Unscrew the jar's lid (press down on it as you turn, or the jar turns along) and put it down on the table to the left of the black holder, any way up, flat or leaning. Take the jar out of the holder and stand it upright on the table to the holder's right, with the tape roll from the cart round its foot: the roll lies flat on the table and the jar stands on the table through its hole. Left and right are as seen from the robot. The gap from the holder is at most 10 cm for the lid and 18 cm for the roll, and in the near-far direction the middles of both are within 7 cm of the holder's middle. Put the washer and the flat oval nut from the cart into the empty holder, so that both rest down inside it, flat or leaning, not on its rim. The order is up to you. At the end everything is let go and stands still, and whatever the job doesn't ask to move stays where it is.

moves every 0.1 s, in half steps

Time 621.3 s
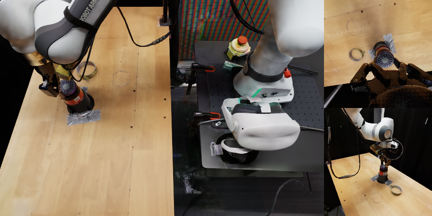C564 R419653342500600502483502401066e526539367

R505480497496470498490
R505466497496482498490
R505454497496488498490
R503454498497490499490
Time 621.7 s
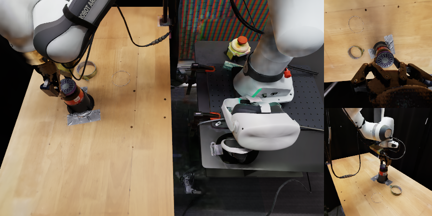C564 R419652342500600501490501401066e526539368

R504460500497492499490
R504466500497492499490
R506468499497492499490
R506470499497494499490
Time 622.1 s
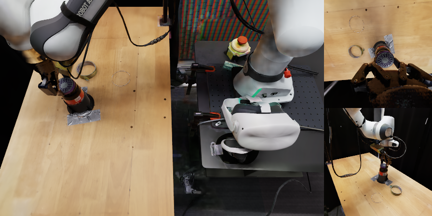C564 R419651341500600501491501400066e526539368

R509472499497494499490
R511476503
R512480504
R512488504
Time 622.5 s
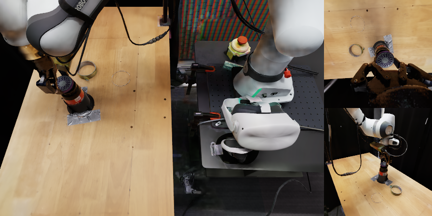C564 R419647342500600500493500400066e527538369

R510496501
R509502499
R506506499
R504504500
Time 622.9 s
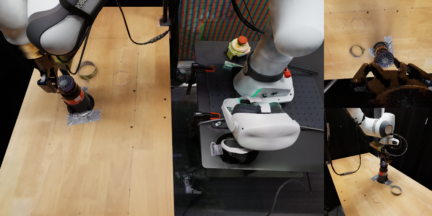C564 R420647342501600500494500400066e528537369

hold
hold
R496498500
R496500500
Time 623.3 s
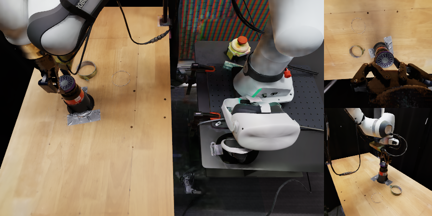C564 R420647342501600500494500400066e528537369

R496500500
R496502500
R496502500
R496502500
R496502500
R493494469
R492486440
R492486393
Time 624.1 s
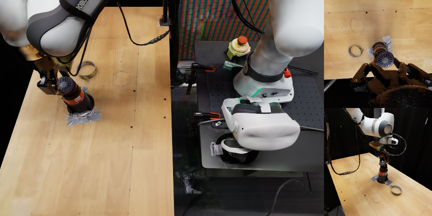C564 R420647338500600500494500400066e528537367

R486490357
R485516343
R484546344
R482598387
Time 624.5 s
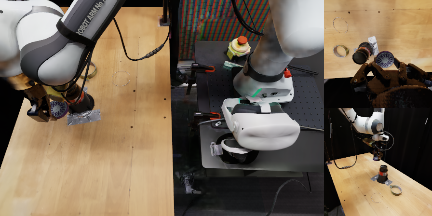C564 R421647314499600498495498400066e525539360

R477638427504504495490
R473664470505504497490
R469676491
R469654500
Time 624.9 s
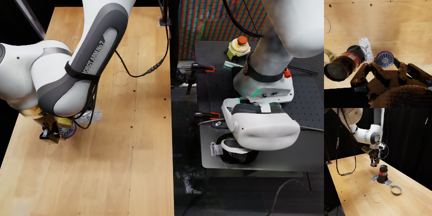C564 R421668308502600498494498400066e518549355

R471626499
R474586495505502504490
R475558494505502504490
R477542493505502504490
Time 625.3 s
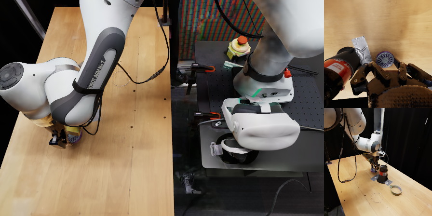C564 R420681308502600497494497400066e514557355

R478538494505502504490
R479532496507502503521
R482528497507500503521
R482522497507500503521
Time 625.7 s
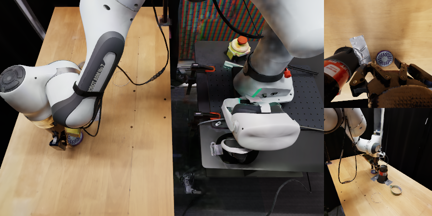C564 R420683308502600497494497400077e513559354

R482520497507500503515
R483518499507502503505
R485518498507502503500
R489518497507502503500
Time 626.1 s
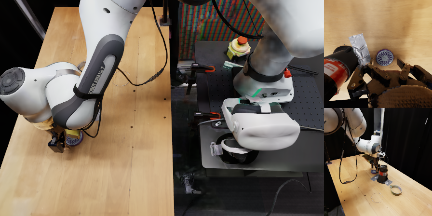C564 R419684308501600499494499400087e513560353

R492512498
R495506499
hold
R500496504
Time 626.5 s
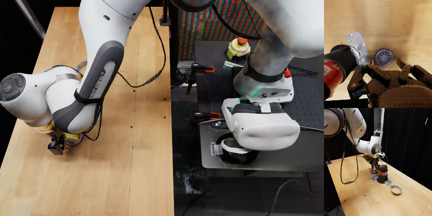C564 R417686307500600500493500400087e512562352

R503496505
R505496504
R505498501
R505498501
R505498501
R505498501
R505498501
R505468501
R505440501
R505390501
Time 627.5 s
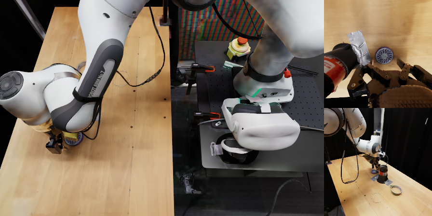C564 R416682308499600501493501400087e513560352

R510350501
R516322500
R523310500497498495500
R529322525496496493500
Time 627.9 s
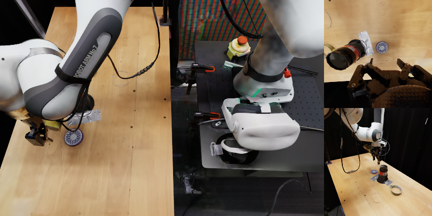C564 R414658308498600502491502400087e518550353

R531338549494494494500
R532390597494494494500
R534436636494494494500
R537486655494494494500
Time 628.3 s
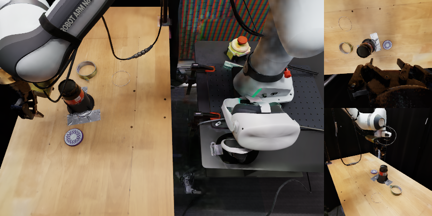C564 R415640323499600502491502400087e525539358

R538514657494494494500
R532548612493494497500
R522572568494494501500
R516570523494494501500
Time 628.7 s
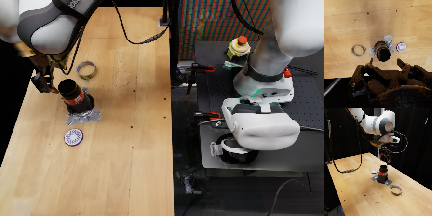C564 R419646343502600503491503400087e528537365

R511562496495494503500
R502550487495494503500
R496544489495494503500
R492530491496494505500
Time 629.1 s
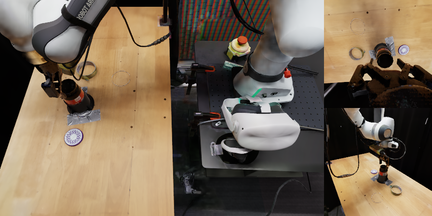C564 R421653343502600502491502400087e527538366

R490520492496494505500
R489512493498494504500
R490506494498494504500
R490506494498494504500
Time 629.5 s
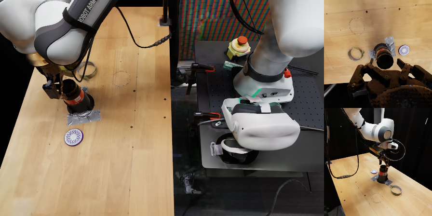C564 R421654342502600501491501400087e526538366

R490506494498494504500
R491506493498496504460
R494506494497496502460
R498504497498498501460
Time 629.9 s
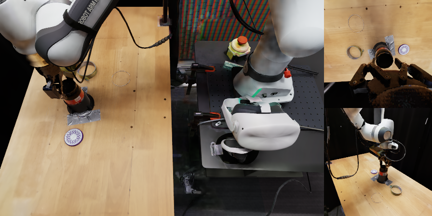C564 R420655342500600501493501400069e526539365

R501502497497500499460
R501500497497500499460
R501500497497500499460
R502500496497500499460
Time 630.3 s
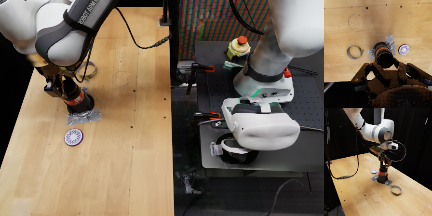C564 R420655342500600500494500400062e526539365

R501500495500502500460
R501498495
R501498495
R501498495
R501498495
R501498495
R501498495
R501498495
R501470495
R501442495
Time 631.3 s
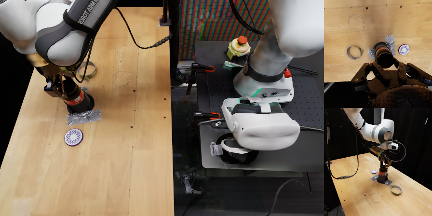C564 R420655342500600500494500400062e526538365

R502406496
R501370497
R501350502
R502346508500498500490
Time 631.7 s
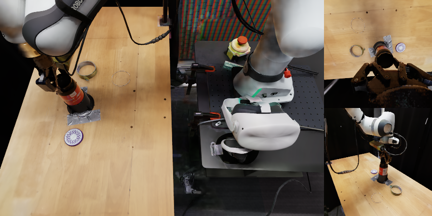C564 R419643341500600500491500400062e530534364

R512378556501496509490
R519414605501494518490
R531450656504494526490
R539472689505496532490
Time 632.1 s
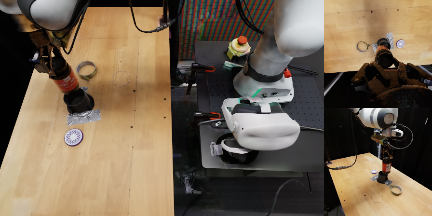C564 R419633352491600499492498400062e537528366

R548492693508496533490
R551502682507496531490
R545524638508496525490
R538544603508494521490
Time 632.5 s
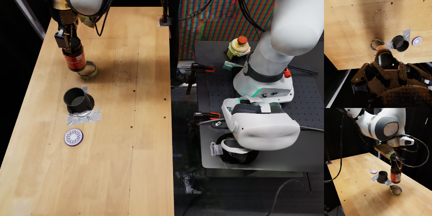C564 R424638377477597500490498400062e545523371

R525554562506494515490
R515558533505492509490
R502534520504492507490
R491510517506492506490
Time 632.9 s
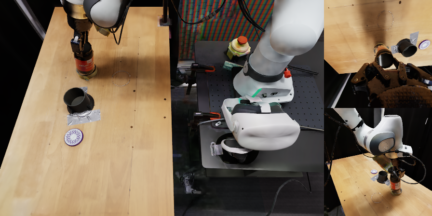C564 R428648380474596500490497401062e544524373

R486490520506492506490
R487482522508492505490
R489482521507492503490
R490482522507492503490
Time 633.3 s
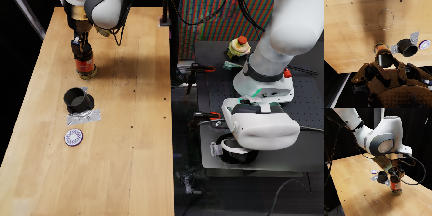C564 R427649380473596500491498400062e543525373

R491484520507494503490
R491486517504496502490
R494488510
R498492504
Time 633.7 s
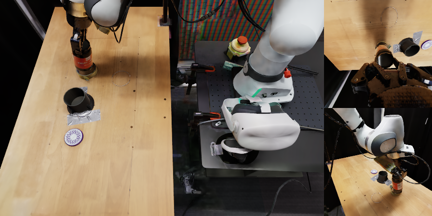C564 R426647383471596502493500400062e543525374

R502496499
R504498495
R504500495
R504500495
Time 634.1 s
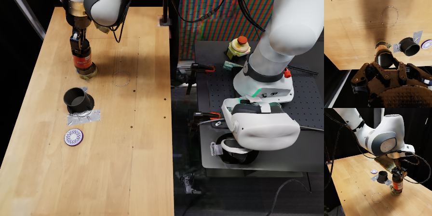C564 R426647383471596502494500400062e543525374

R505500497
R504500500
R504500500
R504500500
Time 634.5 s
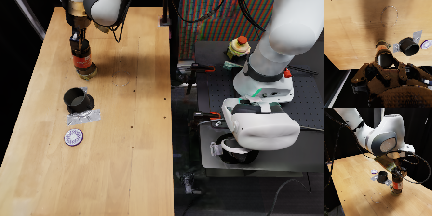C564 R426647383471596501494500400062e544525374

R504500500
R506500499
R504506495502500503490
R504510491501500509490
R504516491502502511490
R499518491502502511490
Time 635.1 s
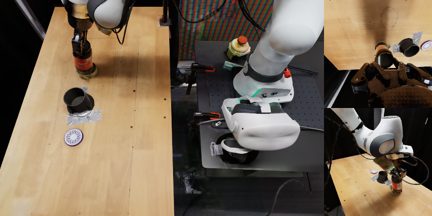C564 R427648382470595501495500400062e544525374

R501518495501502509490
R501516497500504507490
R504514500501504506490
R510510501501504506490
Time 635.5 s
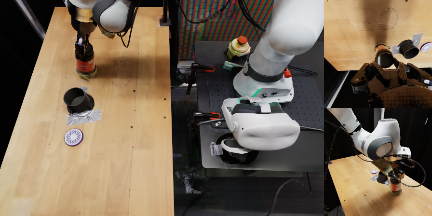C564 R428650381469595501495500400062e544525374

R508508502500504504490
R505506501501504502490
R495508503500504496490
R488510503500504488490
